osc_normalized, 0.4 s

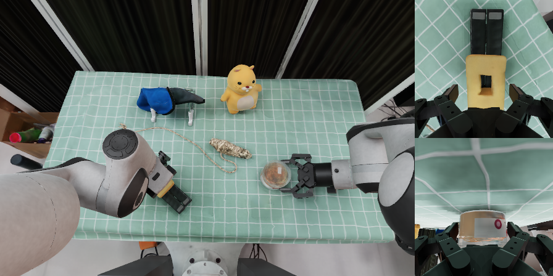R 383 -257 28, 5 87 -49, -100 6 0, 82. L 364 163 62, 1 0 -100, -79 61 -1, 85. Camera 199 -15 845, 36 1 -93, 2 -100 0

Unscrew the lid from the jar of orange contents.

[-0.002, -0.001, 0.000, 0.000, 0.000, 0.000, -0.41, 0.071, -0.288, 0.182, 0.001, 0.006, -0.030, -1.00]
